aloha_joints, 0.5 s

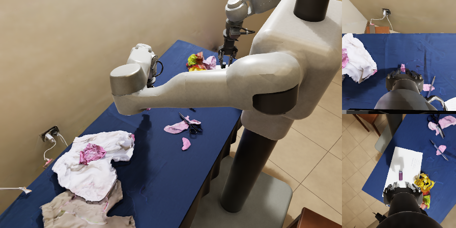R joints 31 2 -91 119 -14 -2 -66, 292 -365 87, 0 -1 -100, 82 57 -1, 37. L joints -15 -70 75 -74 -156 29 -66, 499 48 40, 5 1 -100, 3 -100 -1, 22. Camera -29 694 935, 34 -56 -75, -85 -52 0
[-0.258, -1.215, 1.303, -1.286, -2.717, 0.504, -1.144, 0.24, 0.544, 0.039, -1.596, 2.078, -0.250, -0.038, -1.159, 0.41]

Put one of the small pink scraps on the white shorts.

[-0.262, -1.191, 1.222, -1.332, -2.727, 0.515, -1.218, 0.19, 0.544, 0.039, -1.596, 2.078, -0.250, -0.039, -1.159, 0.42]
